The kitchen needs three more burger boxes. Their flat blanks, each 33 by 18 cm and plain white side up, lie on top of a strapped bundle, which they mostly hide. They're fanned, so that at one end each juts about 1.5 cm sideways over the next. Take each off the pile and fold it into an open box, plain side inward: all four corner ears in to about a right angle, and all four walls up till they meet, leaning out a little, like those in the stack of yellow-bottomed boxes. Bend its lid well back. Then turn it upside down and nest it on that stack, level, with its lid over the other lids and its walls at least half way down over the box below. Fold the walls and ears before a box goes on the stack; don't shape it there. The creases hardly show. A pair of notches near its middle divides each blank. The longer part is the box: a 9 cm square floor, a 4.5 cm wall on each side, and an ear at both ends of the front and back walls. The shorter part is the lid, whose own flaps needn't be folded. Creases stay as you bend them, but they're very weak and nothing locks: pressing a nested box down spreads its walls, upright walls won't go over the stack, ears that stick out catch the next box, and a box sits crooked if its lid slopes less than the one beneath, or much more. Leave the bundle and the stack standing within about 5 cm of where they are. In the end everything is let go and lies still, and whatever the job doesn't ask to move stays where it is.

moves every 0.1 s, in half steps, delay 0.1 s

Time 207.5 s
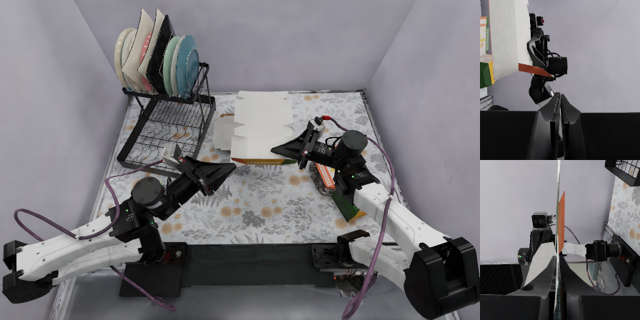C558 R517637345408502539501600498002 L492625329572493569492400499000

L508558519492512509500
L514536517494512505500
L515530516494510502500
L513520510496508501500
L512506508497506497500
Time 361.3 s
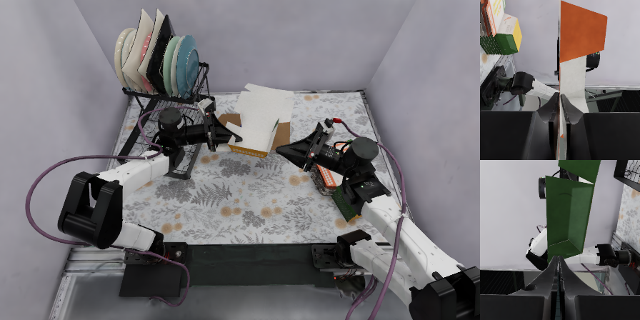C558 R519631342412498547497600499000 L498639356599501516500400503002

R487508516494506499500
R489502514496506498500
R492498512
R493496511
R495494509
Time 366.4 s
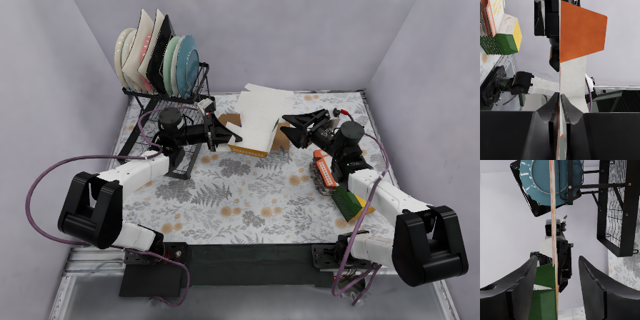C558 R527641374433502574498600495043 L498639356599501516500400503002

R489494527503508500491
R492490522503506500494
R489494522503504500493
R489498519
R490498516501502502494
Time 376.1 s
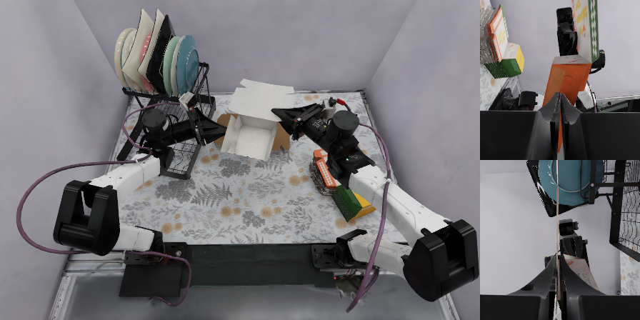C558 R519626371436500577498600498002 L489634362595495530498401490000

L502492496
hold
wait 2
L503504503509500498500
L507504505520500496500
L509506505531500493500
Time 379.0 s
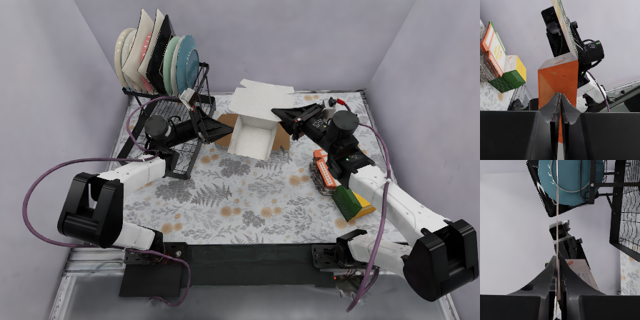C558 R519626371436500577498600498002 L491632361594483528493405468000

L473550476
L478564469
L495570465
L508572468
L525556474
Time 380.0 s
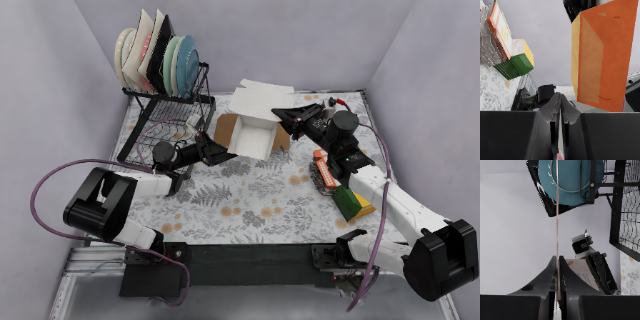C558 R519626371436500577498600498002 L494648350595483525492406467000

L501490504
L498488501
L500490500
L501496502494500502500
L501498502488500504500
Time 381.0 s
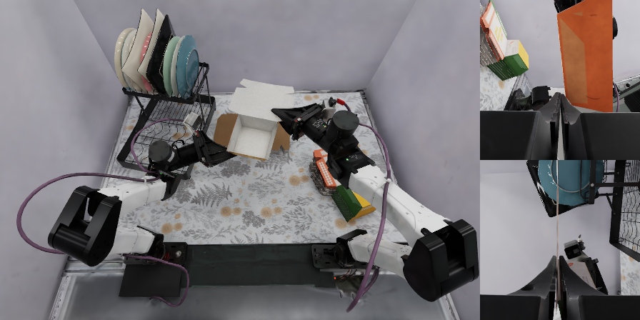C558 R519626371436500577498600498002 L493642347595485528493405470000

L502504506477500506500
L503500507481500505500
L505498509485500504500
L505494509488500502500
L505492509493502501500
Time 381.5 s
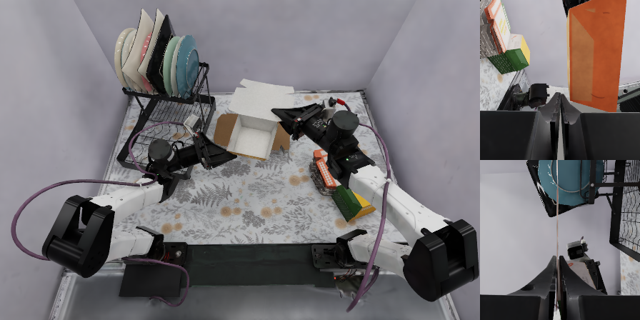C558 R519626371436500577498600498002 L493644346595490530497402478000

L505488509
L503488507
L501496504
L501504502
L500506500
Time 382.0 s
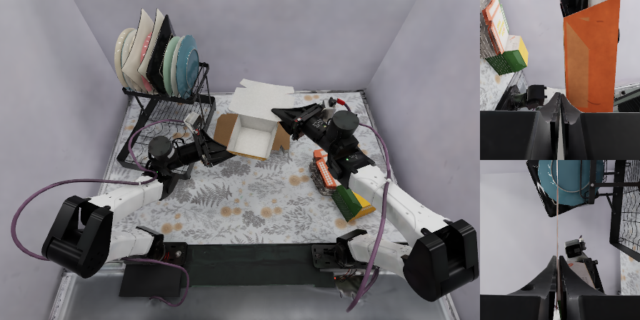C558 R519626371436500577498600498002 L493642348595490530496402479000

L500504500
hold
hold
hold
hold
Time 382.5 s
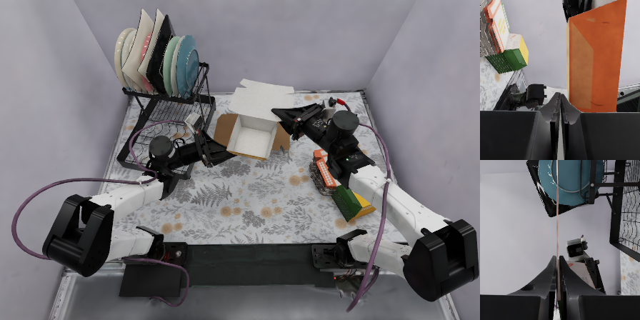C558 R519626371436500577498600498002 L494642348595491530497402481000

hold
L500504500
L501510502
L493512501499500498500
L486512499497500500500
L465508492
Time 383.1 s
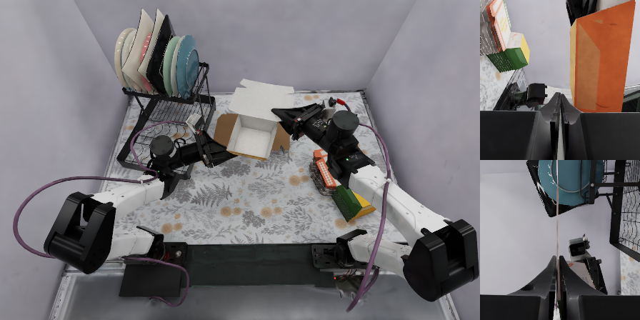C558 R519626371436500577498600498002 L494644348595492529497402483000

L450508489497500500500
L457508486
L461502477499502498514
L467498475500504500510
L462500479500502500509
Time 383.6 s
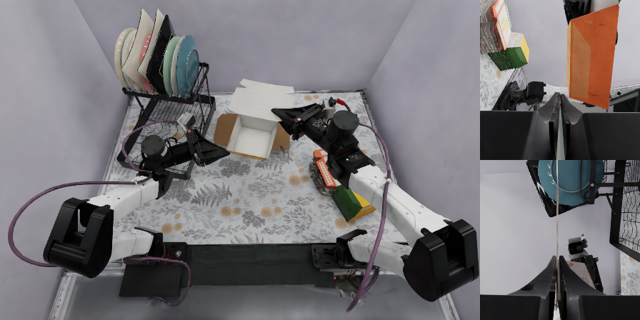C558 R519626371436500577498600498002 L487643349595492530497401484007

L466500481
L476508480
L478504482493502501509
L473498483493502501509
L476502486493500501507
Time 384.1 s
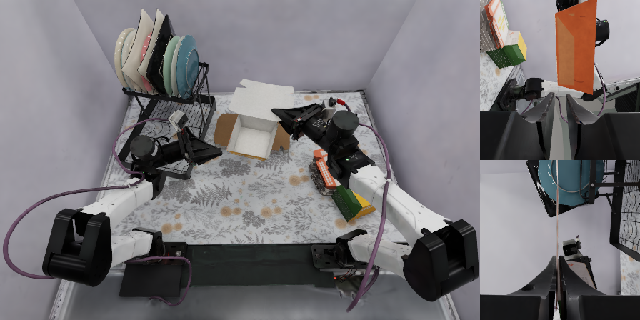C558 R519626371436500577498600498002 L482639347595490529496402481016

L484506487493500501500
L494512489493500501500
L497514493491500502500
L496514495493500501500
L496512495493498501500
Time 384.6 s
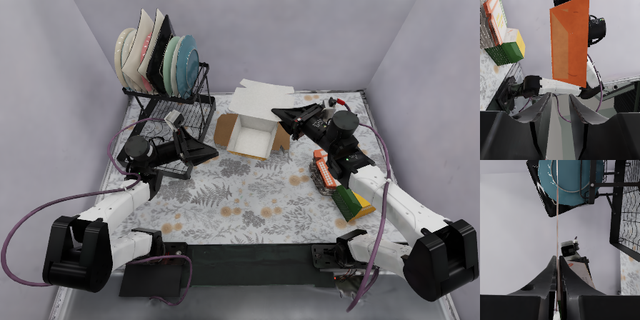C558 R519626371436500577498600498002 L480638346596491528496402482020

L497512497
L497512497
L497510500
L498506504
L498502504
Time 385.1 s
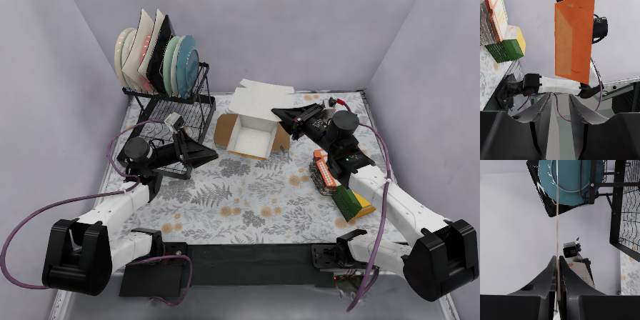C558 R519626371436500577498600498002 L480639345596492528496401484020

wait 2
R503500500 L500494503
R504500499 L500488503
R510500500505500493500 L501474504
R514500499508500488500 L501462504
R514500499526500466500 L501448504
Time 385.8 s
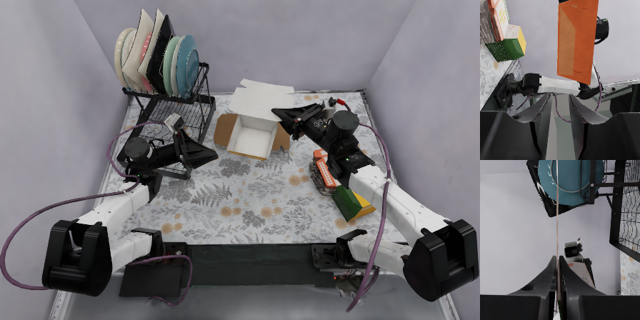C558 R520626371436500577498600498002 L479640345595493529497401487020

R510500497541500446500 L501438507507500499500
R503496495564498417500 L506438508506496501500
R502486493583498396500 L512444508503492500500
R502482493599498381500 L523452510498482504506
R504486492605498372500 L533458512497474505506
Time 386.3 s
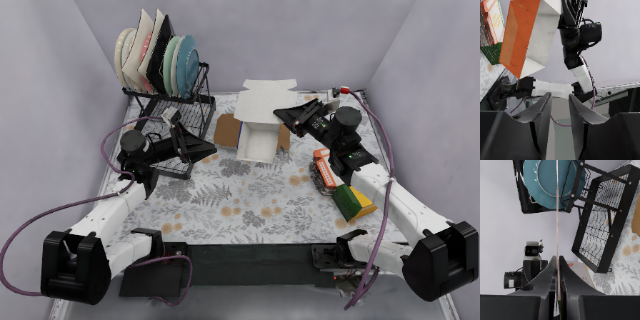C558 R521628372437503577534591524002 L480633346595493532497401488020

R504490492608500366500 L541462516495468509509
R507492497608502364500 L542468523493462511505
R511492501611504364500 L541474531490456510508
R514488504613504363500 L538476534490454510505
R517486505613506363500 L536474535492452512508
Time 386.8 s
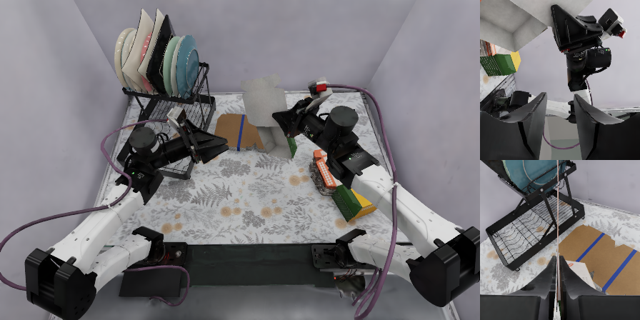C558 R520628371435504576575518563002 L489629346589500546503400495032

R518484506614506364500 L533466535493452511505
R519484505611506367500 L532460533496450511508
R519490505603506376500 L528462534495452509505
R518496503580506405500 L516470533496460508500
R514496501563506426500 L511472532497464505505
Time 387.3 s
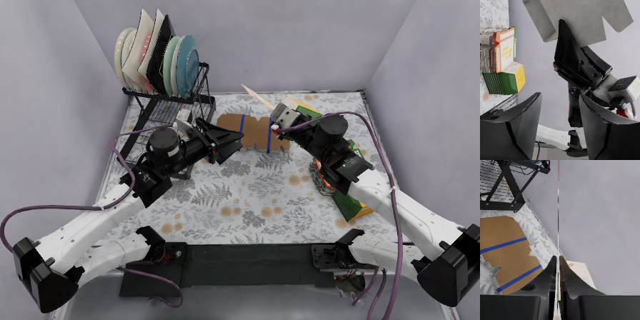C558 R521626372437504577553429547002 L497627348576511564511401504043

R512490498552504443500 L509470527497470503505
R507488497543504455500 L512462518500474500500
R506492495538502461500 L516458513500478497500
R506492495527502473500 L509458511502484496500
R505494493525502477500 L510458510502484496500
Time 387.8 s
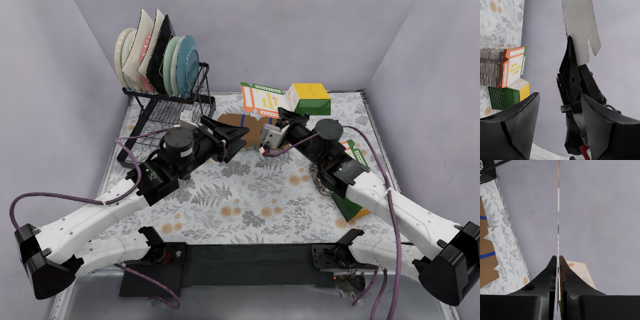C558 R522626372439505579525407525002 L499627352564518574516402510047

R505492493524502478500 L512458508502484496500
R502494493524500478500 L519458505502486496500
R502496493517500483500 L515460506502490496500
R502496493512500490500 L508462507503492495500
R502498493507500497500 L503464503505496493500
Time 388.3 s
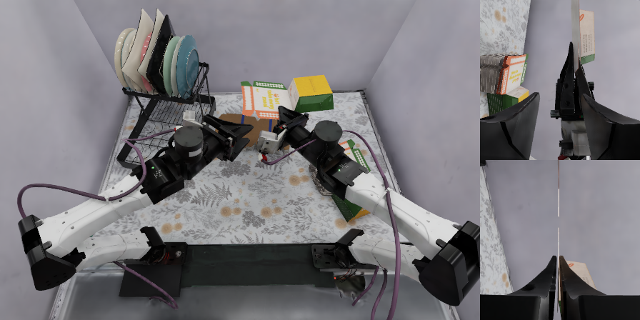C558 R522625372439504579513402515002 L501626353558521579517402513047

R502500493506500498500 L504462499504498492500
R502500493 L507462497505500491500
R502500493 L507462497505502491500
R502500493 L507464497507502492500
R501496494 L506472498505502493500
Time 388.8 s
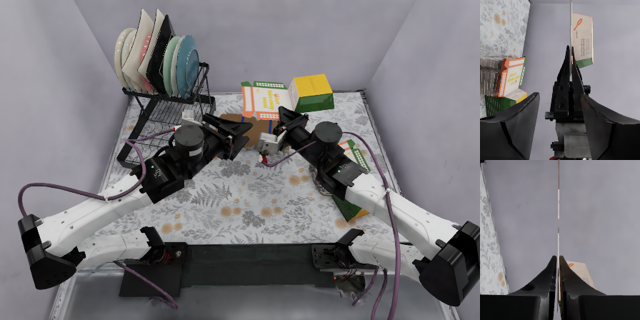C558 R522626372439504579511402513002 L501625353556520580516402513047

R500494497 L504482499
L504492499
L504496502
L503496500
hold
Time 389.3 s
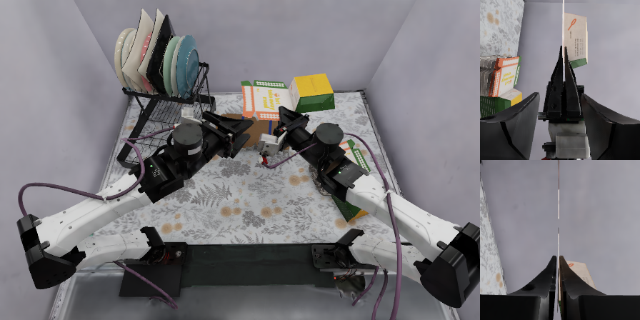C558 R522625372439502579512401512002 L502622353557518580514402512047

hold
hold
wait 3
L504504505
L508504509
L512504518
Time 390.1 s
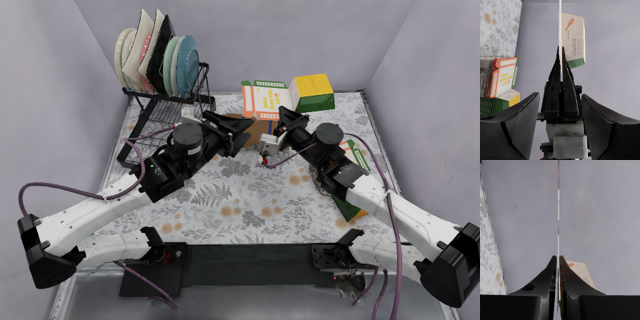C558 R522625372439502579512401512002 L502621354557517580513402511047

L517504525
L520498531
L518492535
L519488539
L521490539
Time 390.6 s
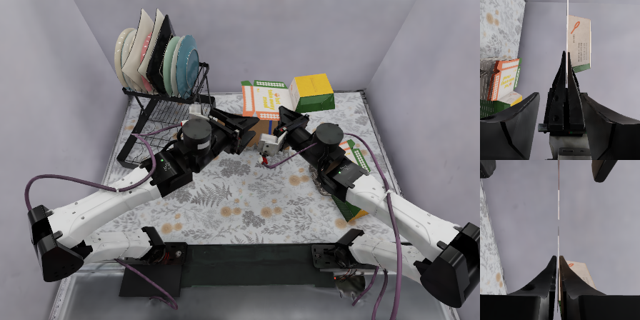C558 R522625372439502579512401512002 L506624358557519580515402513047

L523494541
L524496542
L521496542503500497494
L521494539503500497494
L515490531503500497495
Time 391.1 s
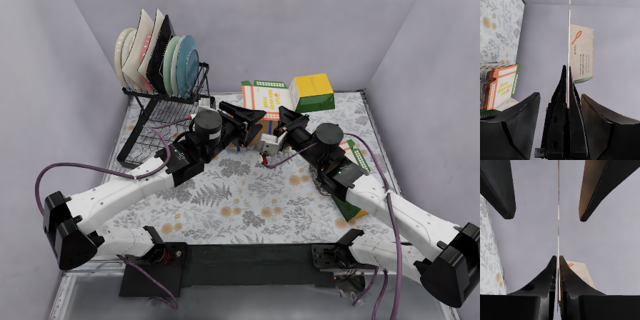C558 R522625372439502579512401512002 L511626365557520580515402514044

L511490527503500497489
L509490524504500499494
L509490524504500499492
L508492522
L508494522503500500494
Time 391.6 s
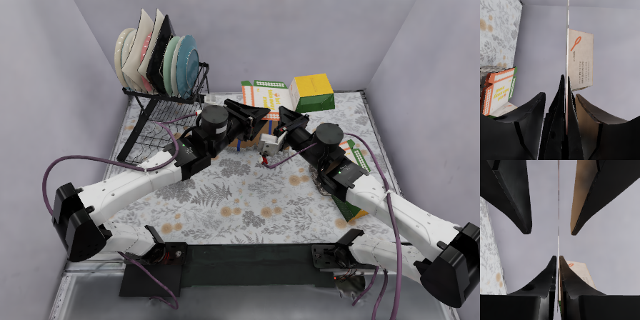C558 R522625372439502579512401512002 L514626369557519580514402513033

L505494522
L504494520
L500494516
L499492511
L498490510
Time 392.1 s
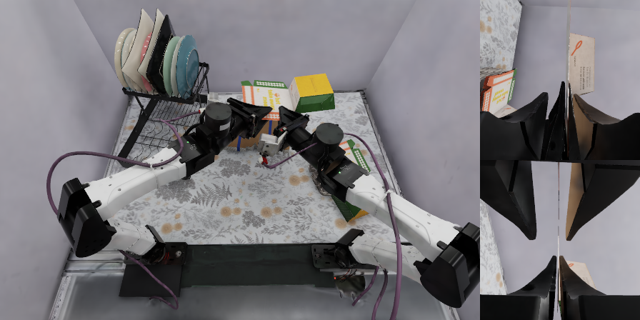C558 R522625372439502579512401512002 L515627371558519580514402514029

L498490510
L496492508
L496496508
L498498504
hold
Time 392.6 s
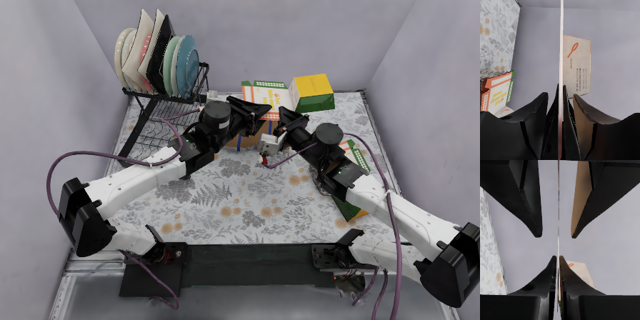C558 R522625372439502579512401512002 L515626372557518580514402513029

hold
hold
hold
hold
L500502500500500500494
L500500500500500500494
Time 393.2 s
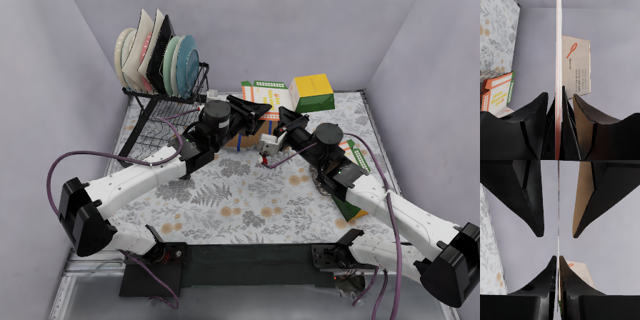C558 R522625372439502579512401512002 L515625372557518580514402512028

L500502500500500500492
hold
hold
hold
hold
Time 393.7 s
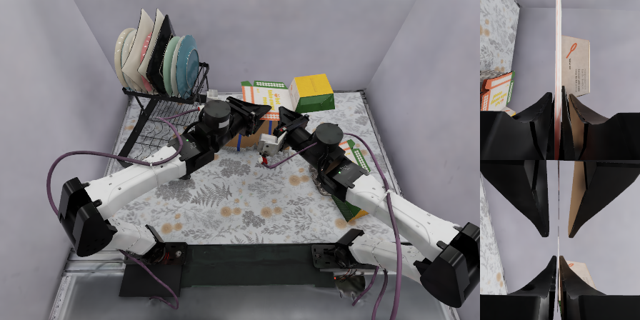C558 R522625372439502579512401512002 L515625372557518580514402512020

hold
L500502500500500500494
L500502500500500500494
L500504500500500500493
L500504500
L500504500
L499506498
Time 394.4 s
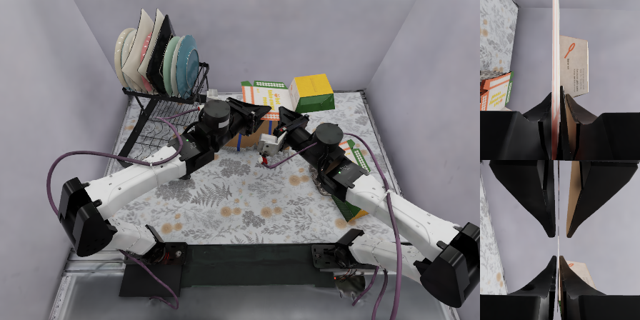C558 R522625372439502579512401512002 L515625372558517580513402511011

L499506498
L499506498
L500506500498500501495
L499506498498500501495
L499506498498500501495
L499504498
L499504498
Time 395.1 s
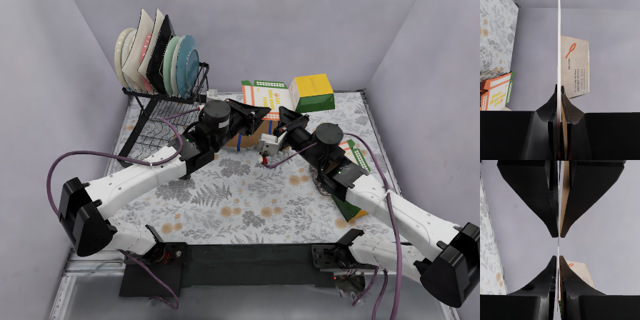C558 R522625372439502579512401512002 L515625372558517580513402511002

L499504498
L499504498
L499504498
L500504500
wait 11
R500500500500500500524
R500500500500500500524
R500500500501500502519
hold
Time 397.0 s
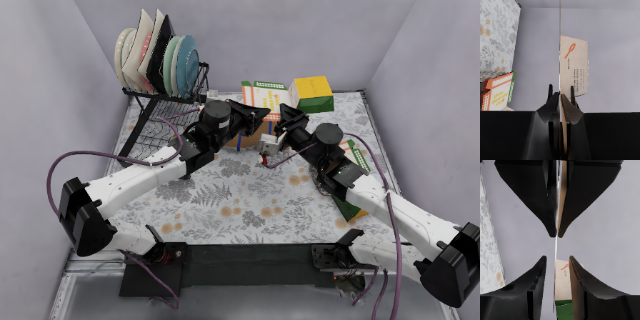C558 R522625372439503579511401512024 L515626372557518580514402512002

L500496500
L500496500
L500496500
R507500492501500502506 L500494500
R512500483501500502506 L500494500
R523500468501500502516 L500494500
R536502455500500500512 L500494500
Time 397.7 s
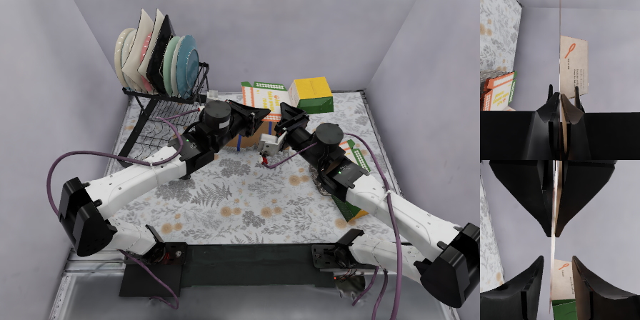C558 R523624371439502579512401511032 L515626372557519580515402513002

R544512444497500500510 L500494500
R547522441 L500494500
R547520444490504498500 L500496500
R550510447487506497500
R544484459484512500500
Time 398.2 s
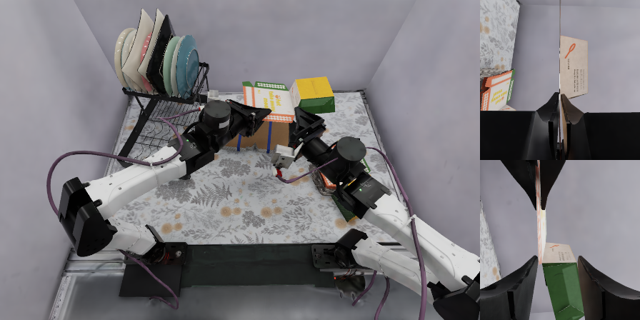C558 R530620361439497579515401508043 L516626371559518579514402512002

R540462470483516504500 L497502503
R533446481481518505500
R540438489479524509500 L507504502501504502500
R546446496475528510500 L518510503503510503500
R547460501475526510500 L525512503503514503500
